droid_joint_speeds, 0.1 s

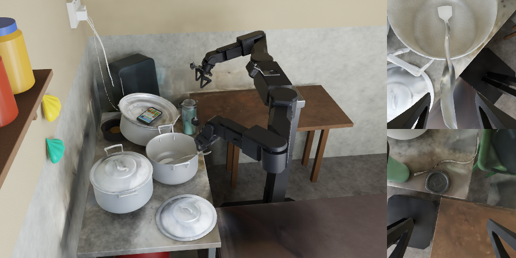R joints -92 103 103 -117 -85 -5 55, 295 -463 210, 41 8 -91, 18 -98 0, 100. L joints 88 -69 -93 125 90 7 -62, 352 226 244, 23 -33 -91, -75 -66 5, 59. Camera 525 1575 1268, -8 -82 -56, -100 9 0

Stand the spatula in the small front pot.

[0.00, 0.00, 0.00, 0.00, 0.00, 0.00, 0.00, 0.00, 0.43, -0.20, 0.28, -0.15, 0.43, -0.33, -0.50, 0.40]
